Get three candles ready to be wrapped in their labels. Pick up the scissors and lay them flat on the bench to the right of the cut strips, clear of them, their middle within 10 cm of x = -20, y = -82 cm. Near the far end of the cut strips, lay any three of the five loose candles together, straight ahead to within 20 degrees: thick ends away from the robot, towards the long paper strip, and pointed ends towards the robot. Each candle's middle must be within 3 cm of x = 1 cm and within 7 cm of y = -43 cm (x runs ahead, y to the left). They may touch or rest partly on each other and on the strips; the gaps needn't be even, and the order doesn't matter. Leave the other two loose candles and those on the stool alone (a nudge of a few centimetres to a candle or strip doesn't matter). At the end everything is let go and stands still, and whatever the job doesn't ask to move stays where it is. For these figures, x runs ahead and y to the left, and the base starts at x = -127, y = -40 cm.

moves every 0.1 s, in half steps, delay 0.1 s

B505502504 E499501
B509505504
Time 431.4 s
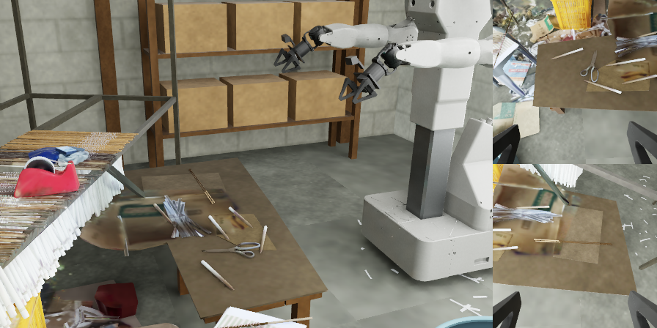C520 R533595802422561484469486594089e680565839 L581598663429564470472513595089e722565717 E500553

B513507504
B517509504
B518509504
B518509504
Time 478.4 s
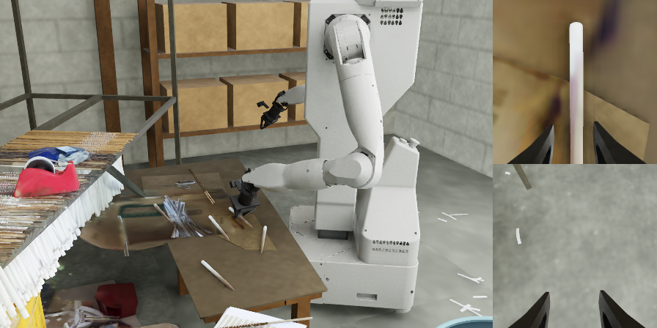C520 R521697928451580533557501582041e635619855 L490726709477587544589500546032e592647632 E500553

L503508508502500502468
L504504503500500502468
L504504498500498500481
L504504499500500498492
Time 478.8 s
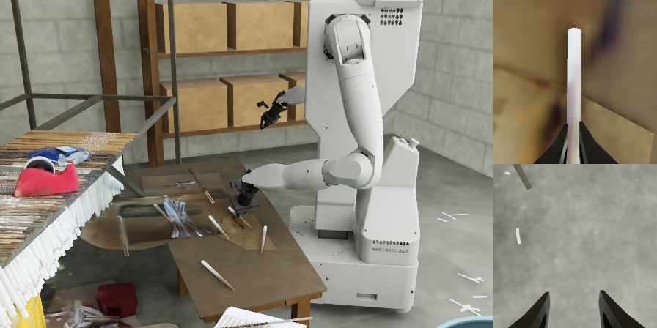C520 R521697928451580533557501582041e635619855 L489727711476586544589501546009e592648633 E500553

L504504499500500498492
L502504500500500500492
L502504500
L502504500
L502504500
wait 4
L500490500
L502480500
L487462496500494500492
L469446492500488502492
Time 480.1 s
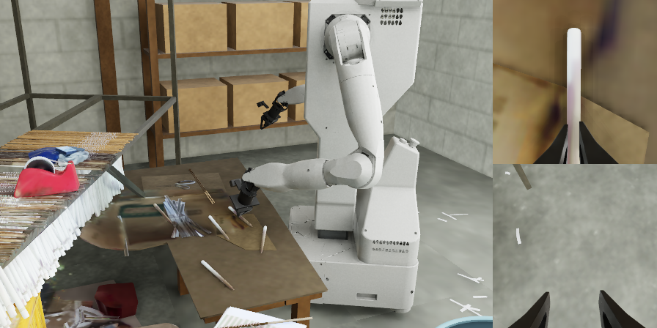C520 R521697928451580533557501582041e635619855 L490725711476587544588501547009e593648634 E500553

L443452483500478502492
L432466487502472502492
L439480494504474501492
L437484500504476503492
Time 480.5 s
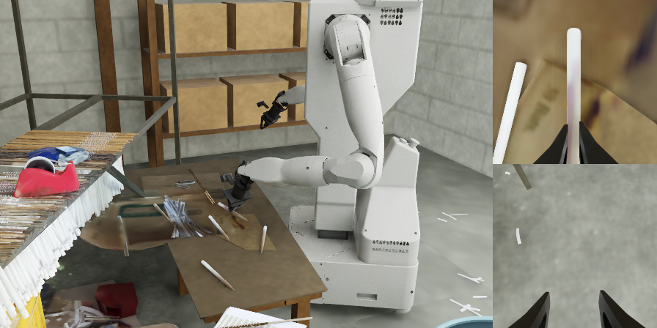C520 R521697928451580533557501582041e635619855 L479717705469587539579501562009e592650637 E500553

L431488493504472501492
L436492490502474502492
L430490491502474504492
L428492489502474502492
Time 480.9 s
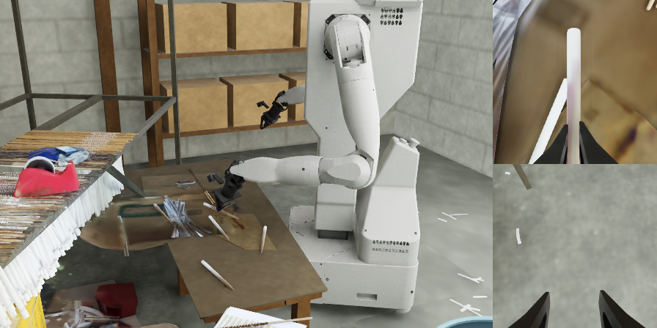C520 R521697928451580533557501582041e635619855 L469716702462586534568502573009e590653646 E500553

L436496492504476499492e477520572
L430492491504474501492e472520578
L426494491502470504492
L436496500502476502492
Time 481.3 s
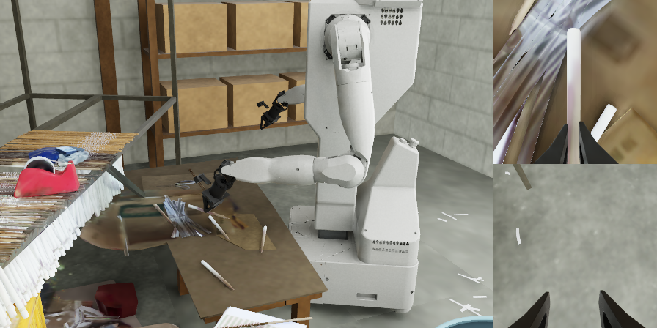C520 R521697928451580533557501582041e635619855 L456715697456586526554502584009e585656658 E500553

L434494500504476501492
L424492490502472504492
L430494485502474504492
L434494500504476503492
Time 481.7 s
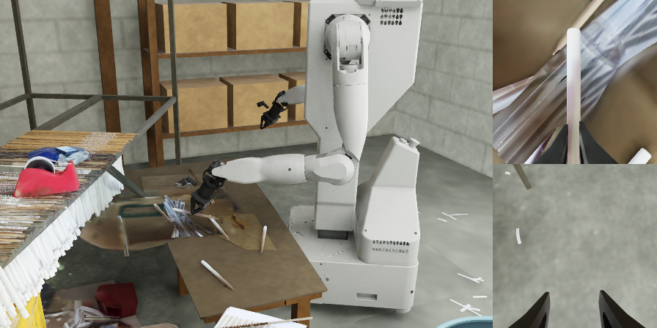C520 R521697928451580533557501582041e635619855 L442715693450585516535503594009e577657672 E500553

L429496495502474502492
L433496494502476502492
L429490497504476503492
L424492492502472504492
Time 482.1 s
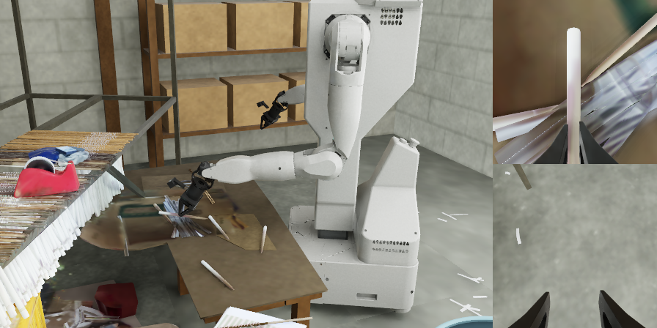C520 R521697928451580533557501582041e635619855 L433716690448585509521502598009e569656682 E500553

L431496495502474502492
L428494505504476503492
L423494498504474503492e426478538
L431496497502476504492e432480523
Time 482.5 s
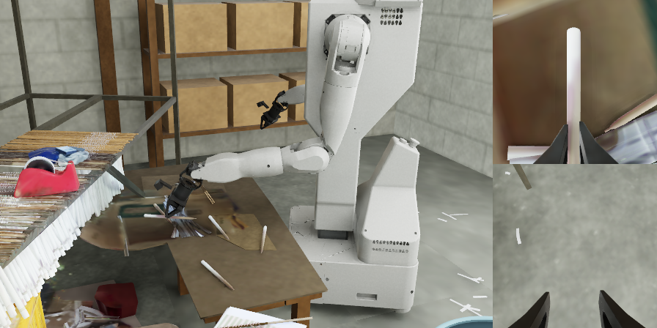C520 R521697928451580533557501582041e635619855 L419717686446584498498501600009e555652692 E500553

L429494495502478504492
L423498484499474504492
L430500487500474502492
L432498507504480503492
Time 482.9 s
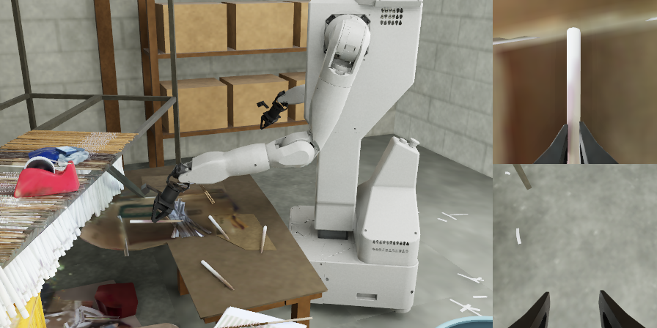C520 R521697928451580533557501582041e635619855 L409718680446583488483503598009e544648696 E500553

L441504512504482503492e433472496
L448508501502484502492e439474484
L463504491498490502492
L472506473496494501492
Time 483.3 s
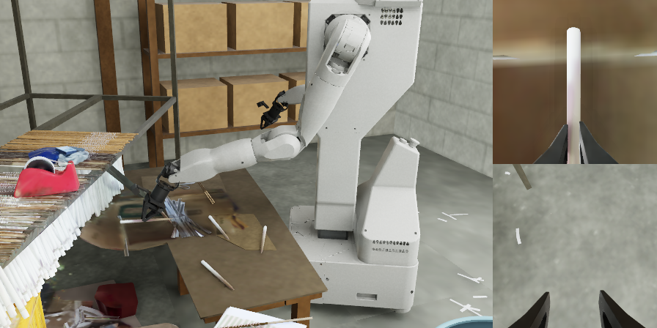C520 R521697928451580533557501582041e635619855 L399720684447583484471500596009e531642698 E500553

L476508485
L477510491e474492473
L479506493e478496473
L480504484
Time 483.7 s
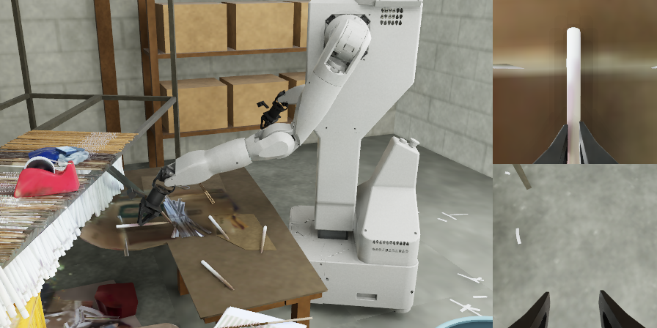C520 R522697928451580533557501582041e635619855 L396723684447583484471500596009e526639695 E500553

L484506482
L485506490
L485506496
L489502495500500502514
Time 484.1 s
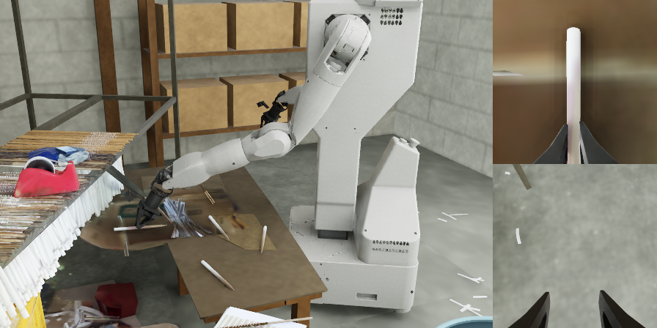C520 R522697928451580533557501582041e635619855 L395725682447583483470501595009e524638693 E500553

L491496493500500502514e496502486
L493496495500500502512
L495496491
L495496493
